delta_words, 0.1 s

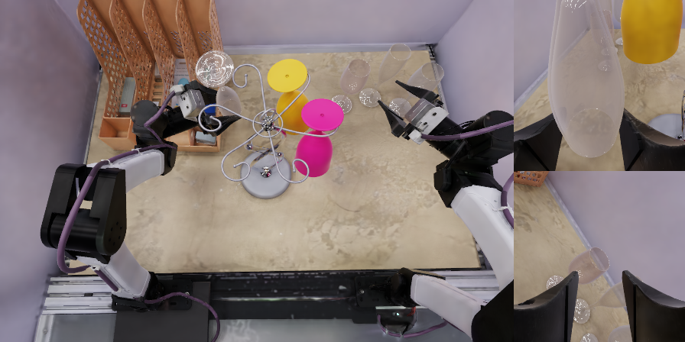R 283 534 344, -70 2 72, 52 -68 52, 46. L -68 610 365, 93 -8 35, 36 16 -92, 53. Camera 801, -1 95 31, 100 1 0

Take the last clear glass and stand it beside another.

R left 20 up 27 near 8 tipaway 4 ccw 4 tipright 4 close 1 L left 17 up 37 away 11 tipnear 11 cw 1 tipright 1 close 41
